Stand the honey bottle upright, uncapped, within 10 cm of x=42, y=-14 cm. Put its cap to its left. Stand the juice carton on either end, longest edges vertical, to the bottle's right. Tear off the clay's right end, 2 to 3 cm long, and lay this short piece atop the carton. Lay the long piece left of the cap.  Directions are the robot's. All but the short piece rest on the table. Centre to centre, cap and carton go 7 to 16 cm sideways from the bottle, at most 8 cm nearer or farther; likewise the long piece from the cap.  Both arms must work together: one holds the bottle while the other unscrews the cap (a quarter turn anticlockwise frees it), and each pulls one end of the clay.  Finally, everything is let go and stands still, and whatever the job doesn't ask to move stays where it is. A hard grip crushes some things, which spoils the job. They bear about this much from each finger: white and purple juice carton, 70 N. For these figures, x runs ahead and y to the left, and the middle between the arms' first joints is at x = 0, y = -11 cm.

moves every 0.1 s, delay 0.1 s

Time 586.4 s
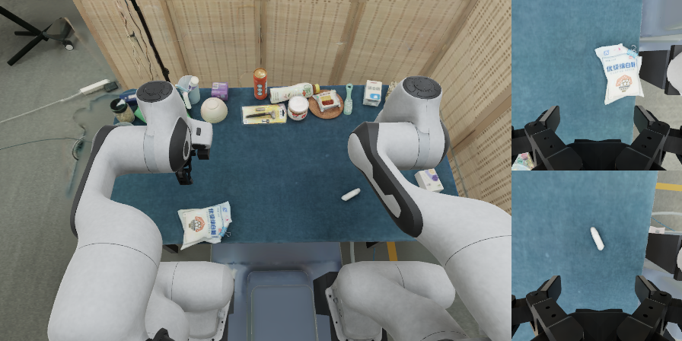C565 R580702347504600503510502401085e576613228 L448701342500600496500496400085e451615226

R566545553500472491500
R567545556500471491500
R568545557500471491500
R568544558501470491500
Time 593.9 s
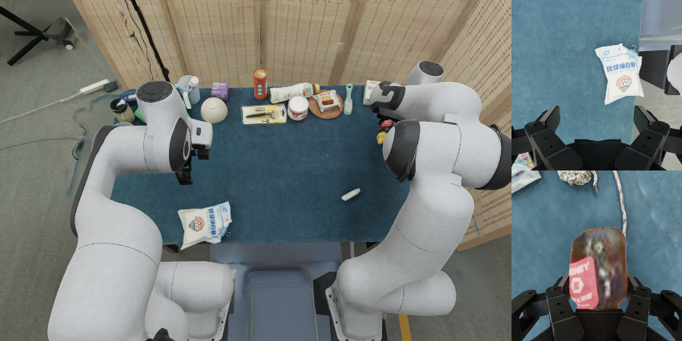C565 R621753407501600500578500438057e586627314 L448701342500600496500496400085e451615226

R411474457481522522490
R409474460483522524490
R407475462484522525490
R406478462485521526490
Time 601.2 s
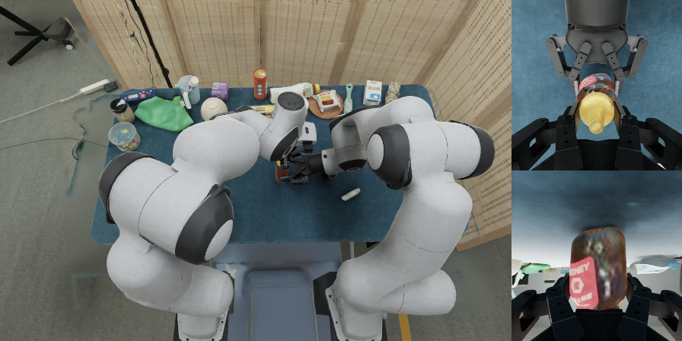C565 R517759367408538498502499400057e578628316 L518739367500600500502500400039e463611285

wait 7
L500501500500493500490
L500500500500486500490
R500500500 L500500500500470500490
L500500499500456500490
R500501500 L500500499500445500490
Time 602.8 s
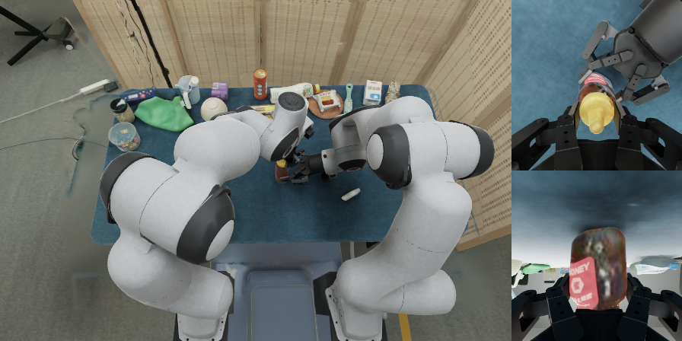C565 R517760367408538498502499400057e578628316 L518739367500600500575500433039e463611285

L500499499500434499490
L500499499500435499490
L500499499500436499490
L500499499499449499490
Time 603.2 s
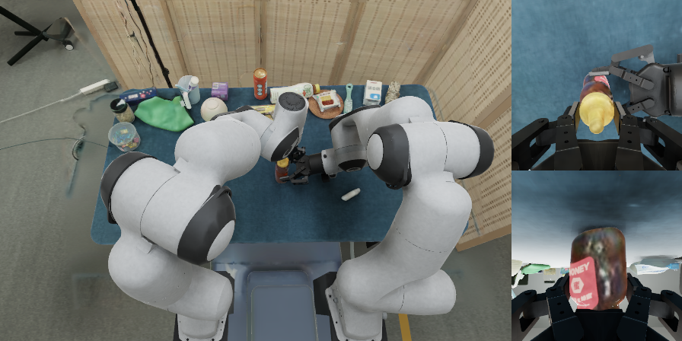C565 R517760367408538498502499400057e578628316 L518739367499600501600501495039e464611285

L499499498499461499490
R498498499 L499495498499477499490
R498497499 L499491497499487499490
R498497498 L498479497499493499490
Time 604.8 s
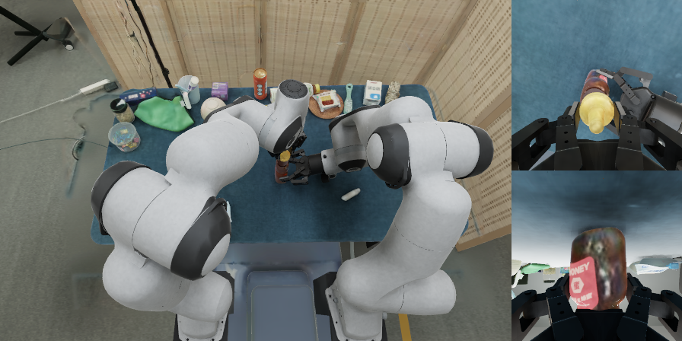C565 R517760367407538498502499400057e578629316 L519729368500600500593500538039e462610280

L498500497
L498503498
L498504499
L499503500
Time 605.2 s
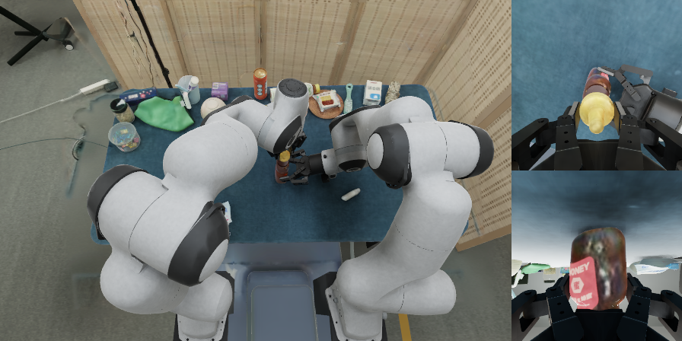C565 R517760367407538498502499400057e578629316 L518728367500600499593500536039e462609278

L500501502
L501501503
L501500503
L501500503
L501500503
L501500503
L501500502
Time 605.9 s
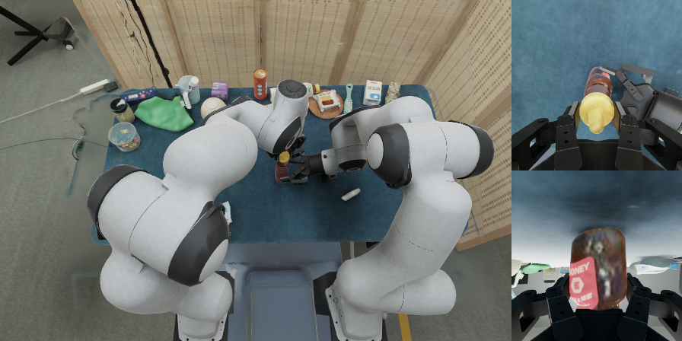C565 R517760367407538498502499400057e578629316 L518728367500600499593500536039e462609278

hold
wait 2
L495502501500505500490
L491502501500509500490
R499500500500500501527 L477504500500522500490
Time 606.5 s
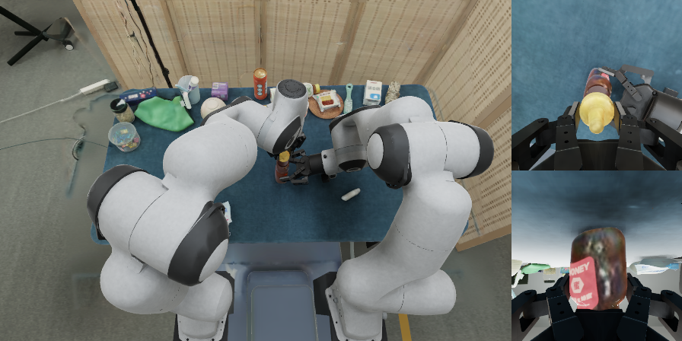C565 R517760367407538498502499400057e578629316 L518728367500600500594500534039e461609278

R499500500500500501527 L465506499500533500490
R499500500500500501527 L451508498501544500490
R499500500500500501521 L441508496501552500490
R504498500500500501512 L444513494501557500490
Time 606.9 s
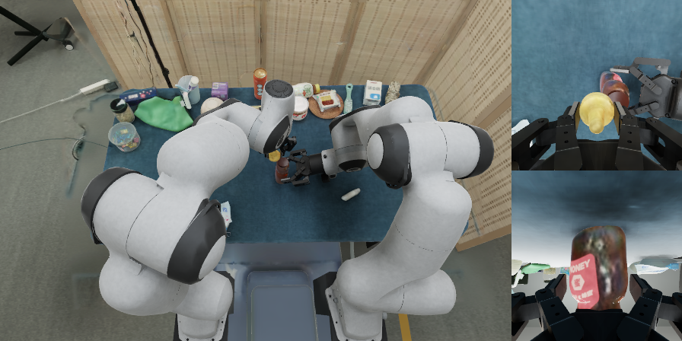C565 R517760367407538498502499400077e578629316 L508730369500600499600500500039e460609278

R509496500 L449517492501559500490
R523491501 L465529491501561500490
R535487500 L477538492500561500490
R552482499500503496500 L487548493500561500490
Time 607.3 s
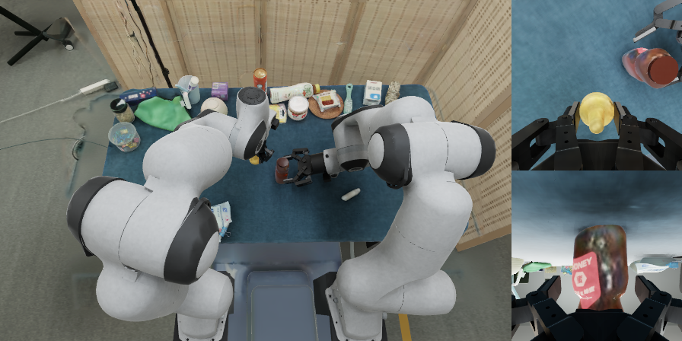C565 R520759367407537498502500400085e579628315 L493736368500600500582500443039e458609277

R563479498499506492500 L493555496500561500490
R573478496497513484500 L495559498500557501490
R578478494495518478500 L495561500500553501490
R582479493493523471500 L496557501500541502490
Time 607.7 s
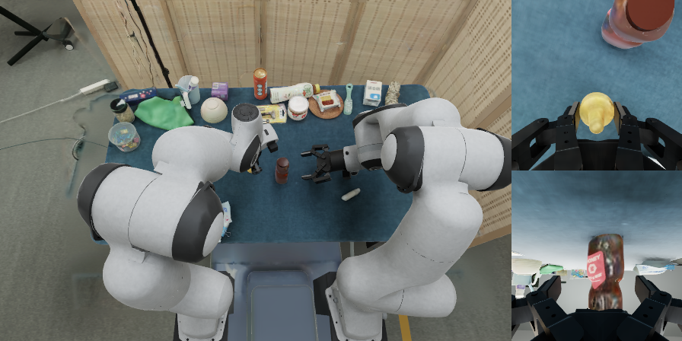C565 R539755370411545506494501400085e583622308 L491751366502600500535500406039e459611284

R584479491491526468500 L496552502499531502490
R585479490489528467500 L498542503499519502490
R586479490487529467500 L500533504500511501490
R586481491485529468500 L501523506500506501490
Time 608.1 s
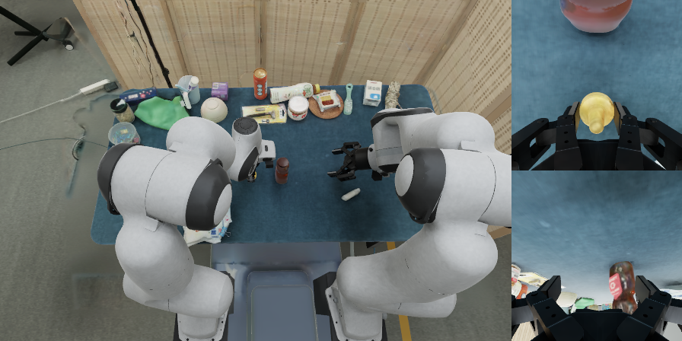C565 R565750370433571522469500405085e582613290 L489765365501600499506499400039e461615295

R586482493483529469500 L501517506500503501490
R586486495481530471500 L501513506
R585491497480530473500 L500511506
R562496499486523481500 L500509505
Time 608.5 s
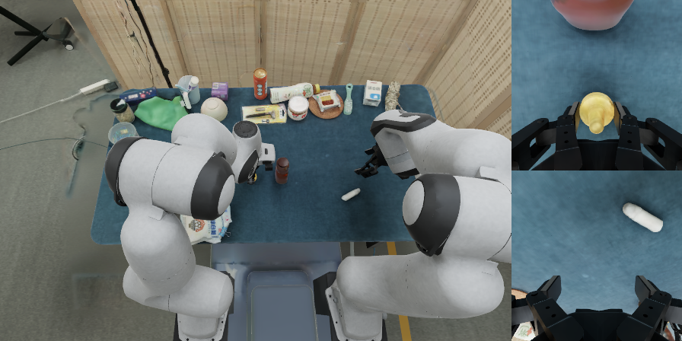C565 R592745368466592521444499417085e580609277 L489769365501600499504499400039e461617300

R562501500485523482500 L500508504
R544502504490517488500 L501507504
R558504506486520484500 L501506504
R570508507481524483500 L501506504
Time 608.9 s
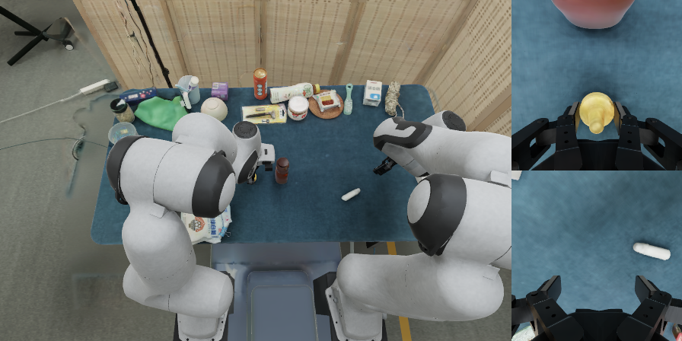C565 R609744366487598512428499431085e582609277 L489770365501600499504499400039e462618301

R584511507475528481500 L501506504
R593513509471530482500 L501505503
R596515511469530483500 L502504502
R592521513470528486500 L502502501
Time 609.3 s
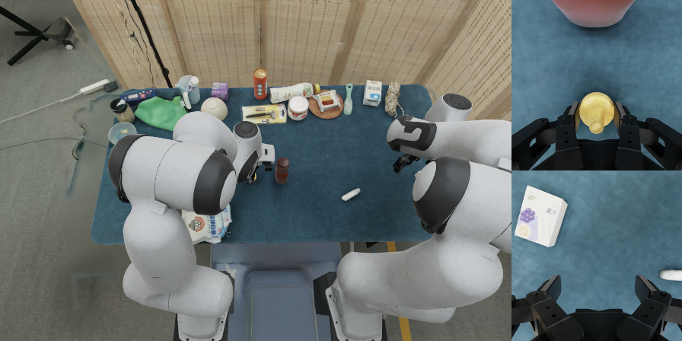C565 R630744363504599489413498451085e587612285 L489771366500600499502499400039e462619302

R587526515470527487500
R570535516476521490500
R555540517481516492500
R535539516488509494500
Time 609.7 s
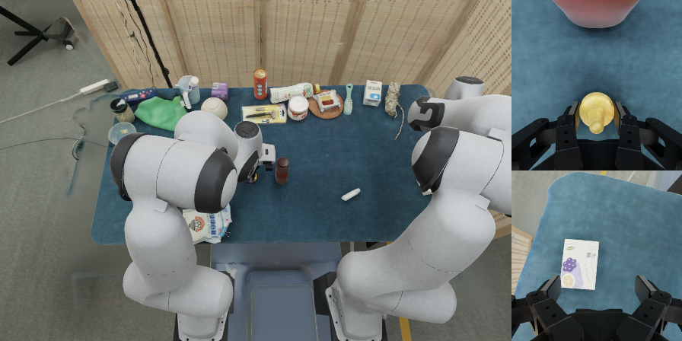C565 R652748363507592462403497475085e594621303 L490772367500600499502499400039e462619303

R521533513492505495500
R512521512496503496500
R508511510498502496500
R506504509499501497500
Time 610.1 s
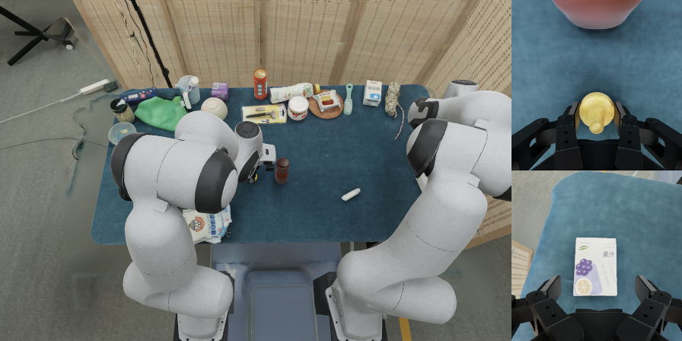C565 R658757365507589455402498480085e598630313 L490772366500600499503499400039e462619303

R505502508499501497500
R505502507499501497500
R504503507499501497500
R504504506
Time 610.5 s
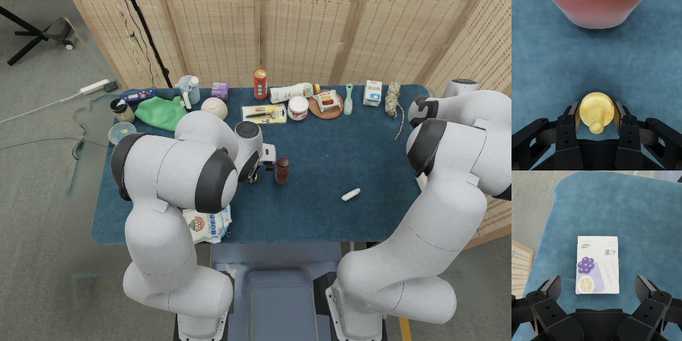C565 R659757366508589455402499481085e598631314 L490772366500600499503499400039e462619303

R502505504
R501504503
R500503502
hold
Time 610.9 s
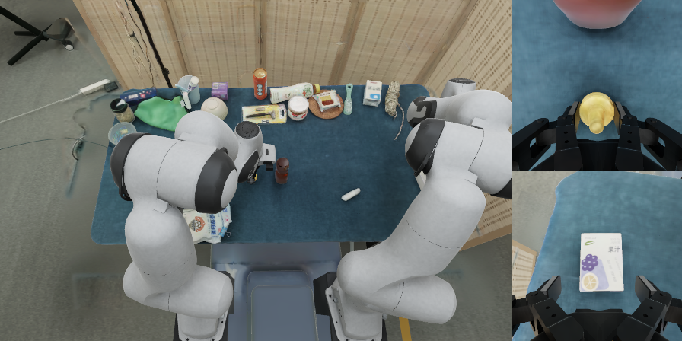C565 R659758367509588454402500481085e599632315 L490772366500600499503499400039e462619303

hold
R500498499
R499498499
R499498499
R499498499 L499500498
R499498499 L499500498
R499498499
R499498499
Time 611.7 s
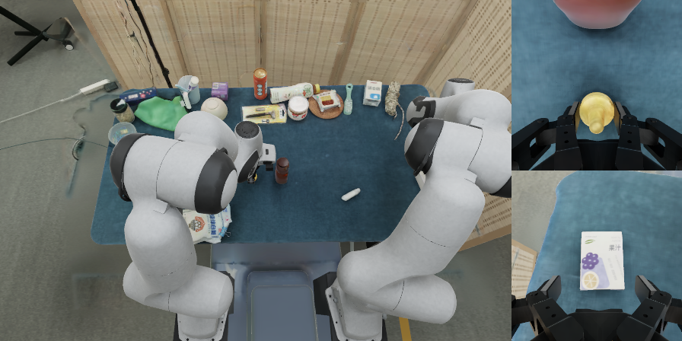C565 R660758368509588454402501481085e599633315 L490771366500600499503499400039e462619302

R499498499
R499498499
R499498499
R499499499
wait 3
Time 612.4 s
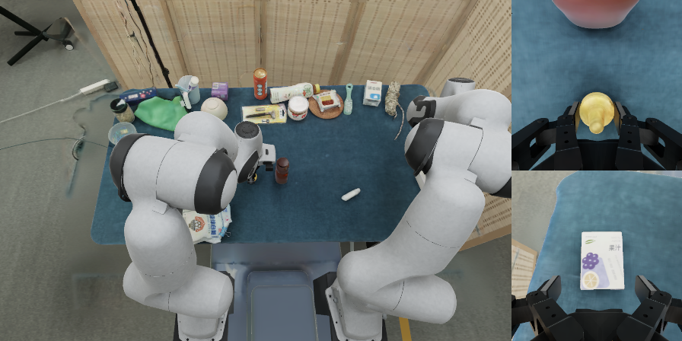C565 R660758368509588454402501481085e599632315 L490771366500600499503499400039e462619302

hold
R498503497 L500500500500501500524
R498505496 L500500500500501500524
R498513493 L500500500500501500524
R498519492 L500500500500501500516
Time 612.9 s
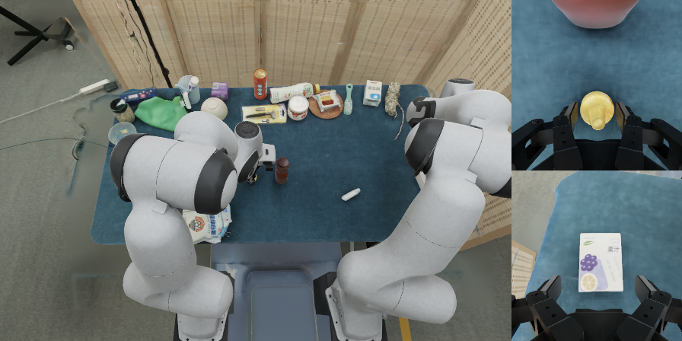C565 R659758367509588453402500482085e599632315 L490771366500600499503499400050e462619302

R499526490 L500496499500501500507
R502532489 L499492499
R505533490 L498479497
R507532491 L497467495
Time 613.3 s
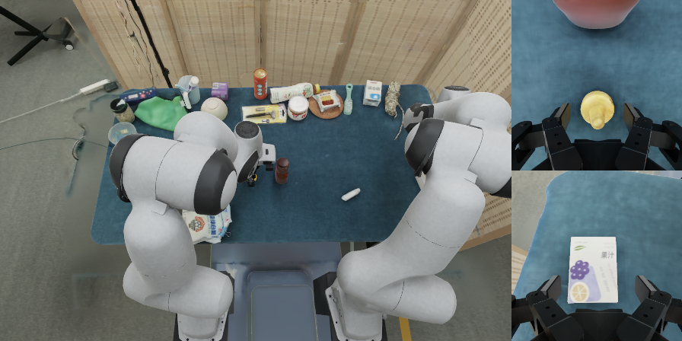C565 R657763363508588453402499481085e599633315 L489770366500600500503500400062e462618301

R509526494 L497453492
R509521497 L496443489
R509515501 L495438487
R509511503 L494436486
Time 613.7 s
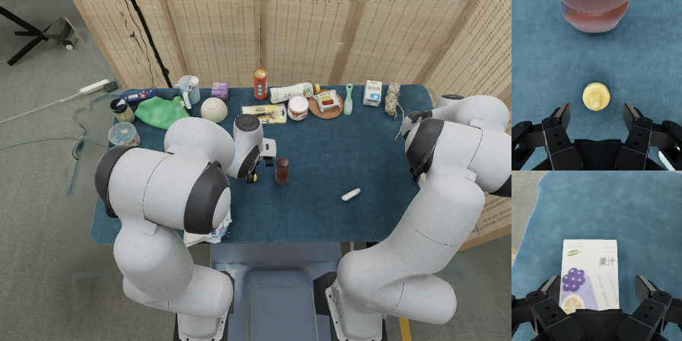C565 R657769359508588453402499481085e600634316 L489759366499600500502500400062e460613291

R508509504 L494441486
R508509504 L495447486
R508509504501500498460 L497461488
R507508503501500499460 L498473490
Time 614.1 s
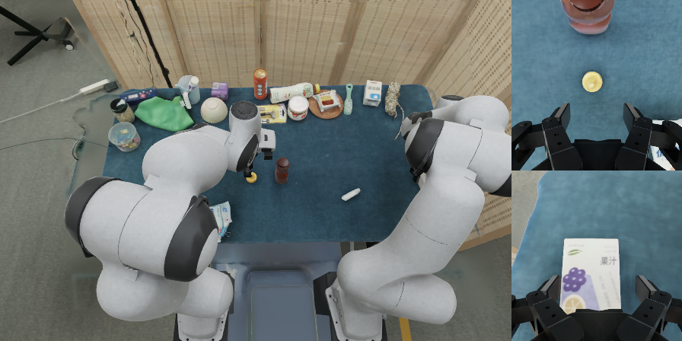C565 R658770360508588453402499481083e600634316 L487741364498600501502501400062e457608275

R506507502500500499460 L500487492
R504504503500500500460 L501495494
R502502503500500500460 L502500496
R500501502500500500460 L503501497
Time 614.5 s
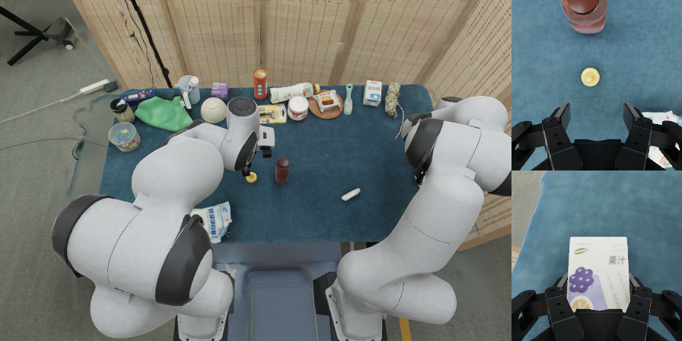C565 R659771360509588454402500481059e600635317 L486736362498600501502501400062e455607269

R500501502500500500460 L503501497
R500501502500500500460 L503501498
R500501502 L502501499
R500501502
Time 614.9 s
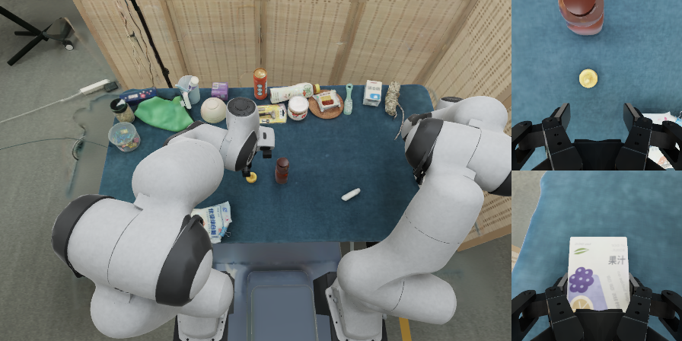C565 R659771360509588454402500481058e600635317 L487736361499600500502500400062e455607269

R500501502
R500501502
R500501502
R500501502
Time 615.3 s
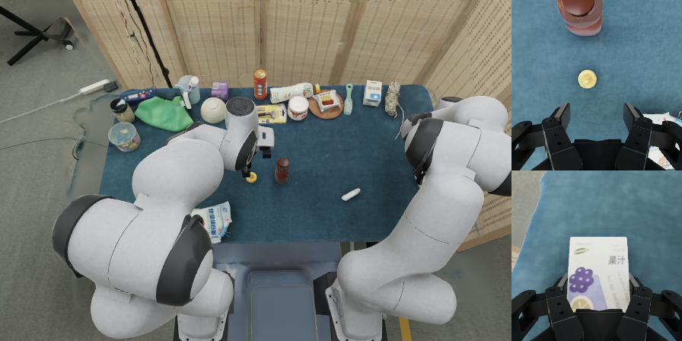C565 R659771360509588454402500481058e600635317 L487736361500600499502499400062e456607269

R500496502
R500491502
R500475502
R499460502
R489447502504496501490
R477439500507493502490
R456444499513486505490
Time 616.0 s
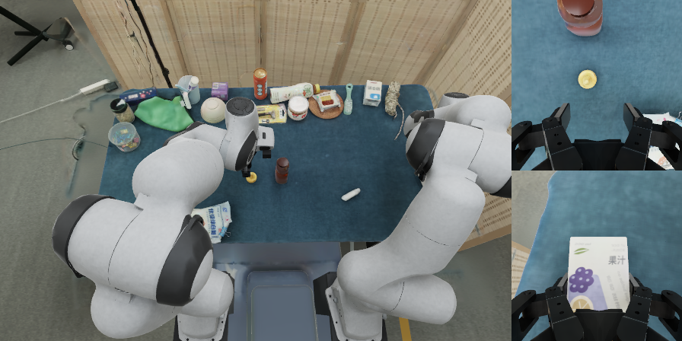C565 R660765362511589456402502480058e599632314 L487736361500600500502500400062e456607269

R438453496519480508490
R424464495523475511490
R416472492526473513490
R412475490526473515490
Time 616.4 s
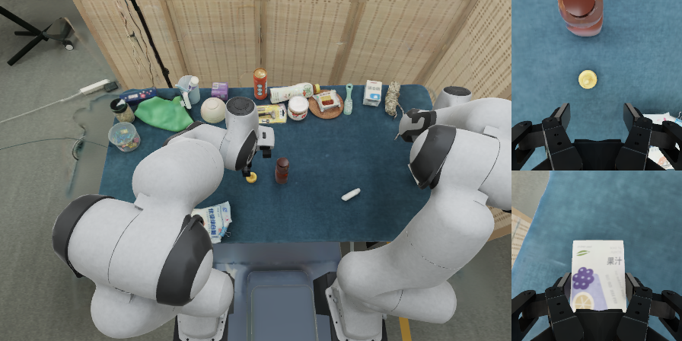C565 R647755367512596475407502463055e593621302 L487736361500600500502500400062e456607269

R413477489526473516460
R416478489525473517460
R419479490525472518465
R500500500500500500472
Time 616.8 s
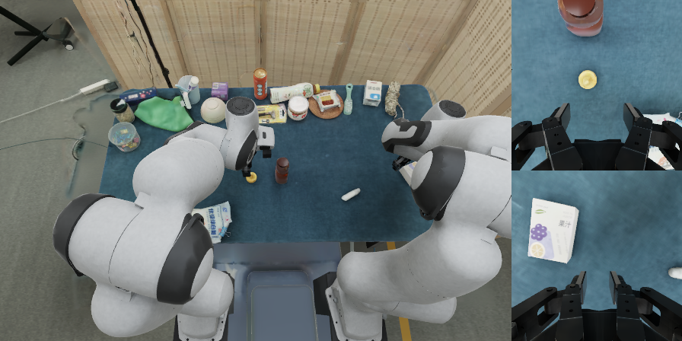C565 R622751368497600501420498441023e587612288 L487736361500600499502499400062e456607269

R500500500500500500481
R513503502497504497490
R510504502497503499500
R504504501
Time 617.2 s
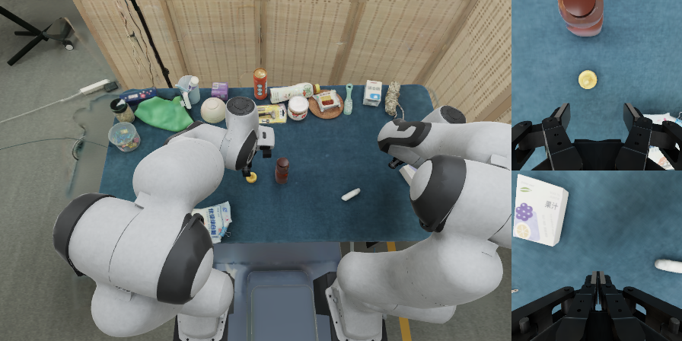C565 R619750367494600506422499437001e585611284 L487736361500600499502499400062e456607269

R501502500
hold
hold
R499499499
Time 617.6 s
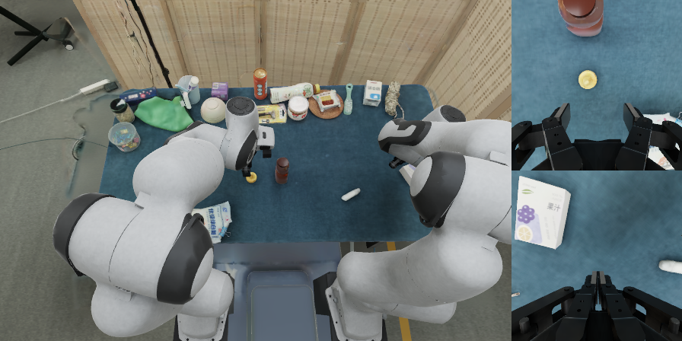C565 R620751368494600505421499438001e586611286 L487736361500600499502499400062e456607269

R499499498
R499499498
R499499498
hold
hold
